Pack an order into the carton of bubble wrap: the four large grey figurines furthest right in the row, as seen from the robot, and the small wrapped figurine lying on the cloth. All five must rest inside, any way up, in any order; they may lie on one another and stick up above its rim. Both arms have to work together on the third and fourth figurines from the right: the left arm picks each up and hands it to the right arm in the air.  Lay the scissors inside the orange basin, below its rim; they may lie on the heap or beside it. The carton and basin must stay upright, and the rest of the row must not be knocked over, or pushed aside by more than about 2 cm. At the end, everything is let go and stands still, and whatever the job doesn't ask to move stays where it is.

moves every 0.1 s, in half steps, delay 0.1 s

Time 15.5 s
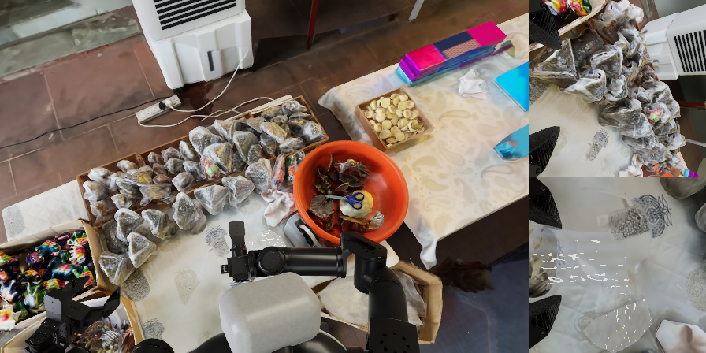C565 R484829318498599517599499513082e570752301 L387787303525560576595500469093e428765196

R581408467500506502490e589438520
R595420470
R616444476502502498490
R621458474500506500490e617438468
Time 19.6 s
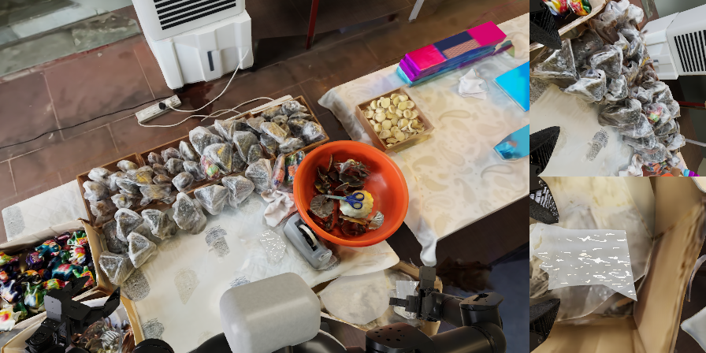C565 R633884296502599512598500480090e624737263 L387787303525560576595500469093e428765196

R498498504
R500498504
R500498504
R500498504
R500500504
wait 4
R483468507
R465436511
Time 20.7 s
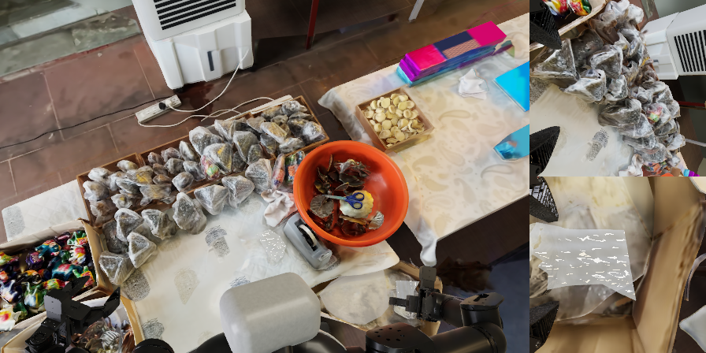C565 R633883296502599513598500480093e625735262 L387787303525560576595500469093e428765196

R444410523
R429398530
R417396537
R410400541
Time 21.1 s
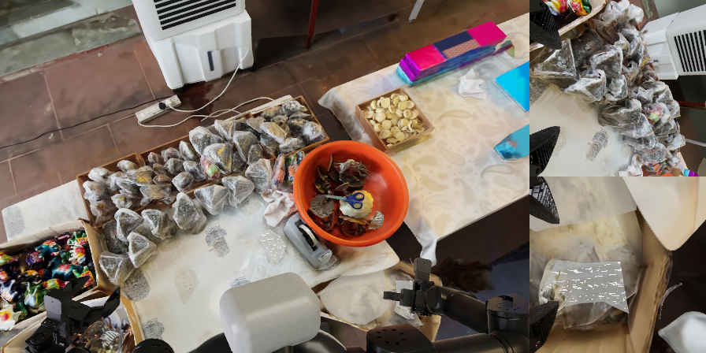C565 R622865299503599512598499480093e631722259 L387787303525560576595500469093e428765196

R404406542508498505500
R404408544512496505500
R404412540514492505500
R402414544520490506500
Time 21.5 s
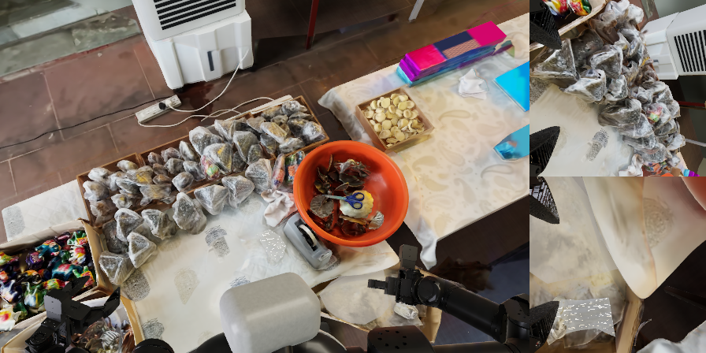C565 R601844309500598519599503483093e634713255 L387787303525560576595500469093e428765196

R402418544523488508500
R400420542523486508500
R400422544526486506500
R396424545525486508500
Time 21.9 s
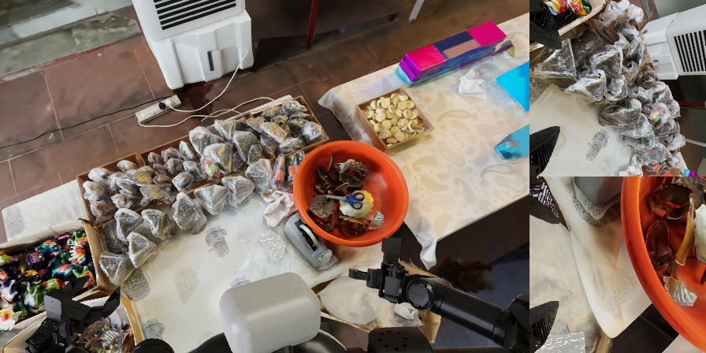C565 R584830317495594534599509492093e634710253 L387787303525560576595500469093e428765196

R396430545525486510500
R393432551529484510500
R391438549529484509500
R389440549529484509500
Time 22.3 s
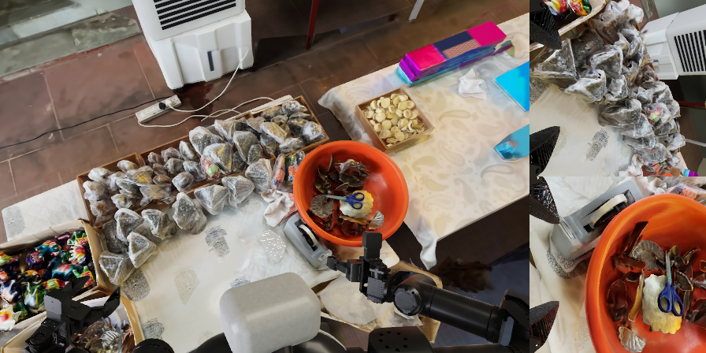C565 R560814329484583553599515506093e633713257 L387787303525560576595500469093e428765196

R387446553529484510500
R389450555529484510500
R389460557529484509500e469578536
R390466561529486509500e461588535
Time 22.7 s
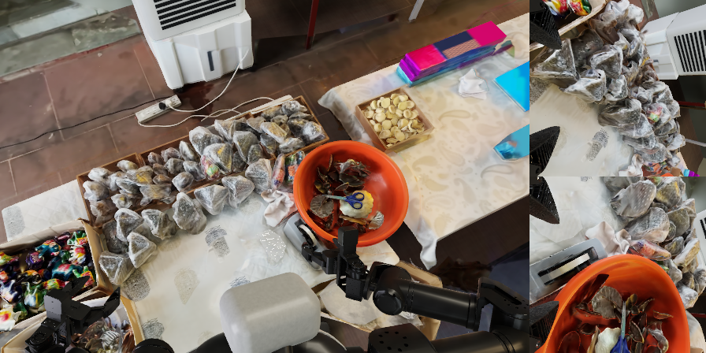C565 R536803341471568568596518523093e628725265 L387787303525560576595500469093e428765196

R390480561527488510500
R392488565527486508500
R392502569525486508500
R395514573526486506500
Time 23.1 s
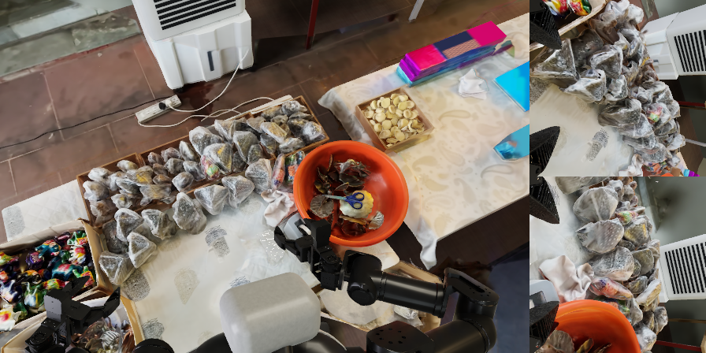C565 R513799355460550577591518536093e616742274 L387787303525560576595500469093e428765196

R402536572524488506500e417582527
R409552575524488506500e408582518
R426576570520490506500
R438590569518492504500
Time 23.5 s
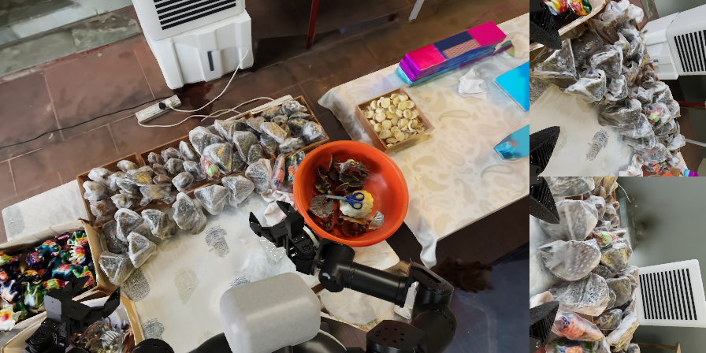C565 R493807371449532580586515549093e599756280 L387787303525560576595500469093e428765196

R455588554512494503500
R469578539508496501500
R488546521
R498520504e485512491
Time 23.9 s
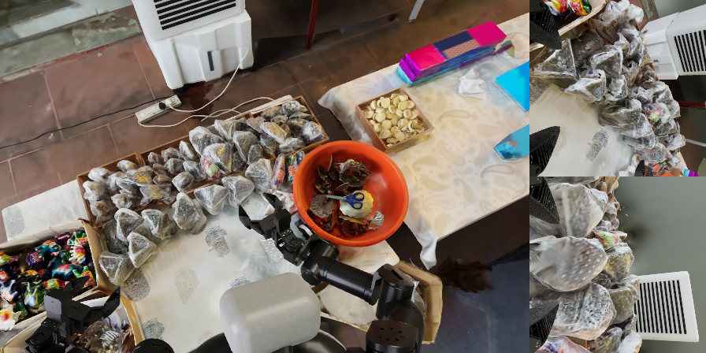C565 R486820380446525580584513553093e584764282 L387787303525560576595500469093e428765196

R502504498e499506490
R502504498
R500502498
hold
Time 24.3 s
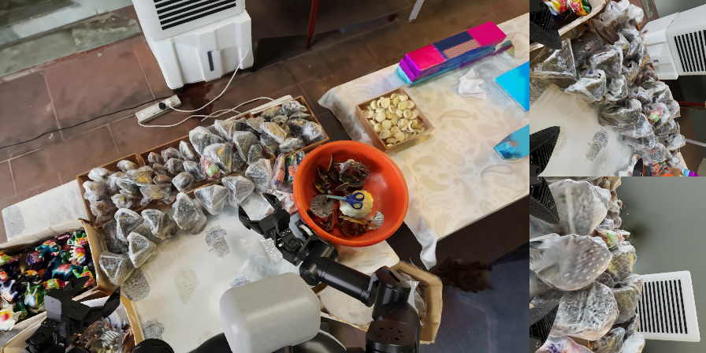C565 R486820380446525580584512553093e582766281 L387787303525560576595500469093e428765196

hold
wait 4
R484510521
R469520539500502500500
R468514547
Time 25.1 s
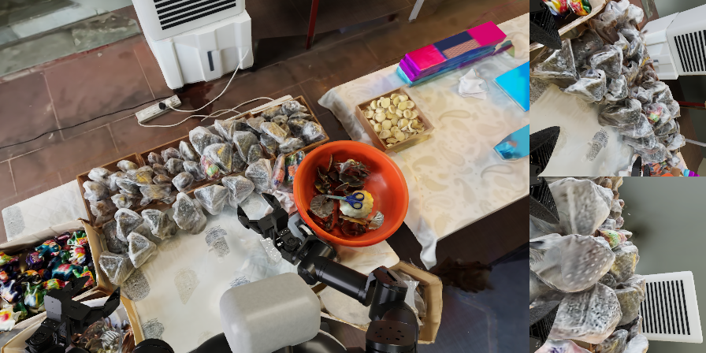C565 R484823382446526580584513553093e579766282 L387787303525560576595500469093e428765196

R476510544
R485506537
R488504527
R494500518500500500460
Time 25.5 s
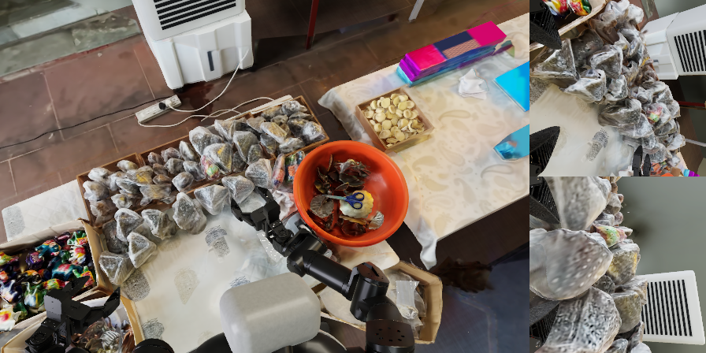C565 R478825389446526580584513552093e568767285 L387787303525560576595500469093e428765196

R499498510500500500460
R501498506502502500460
R500500502500500500460
R502500500500500500460
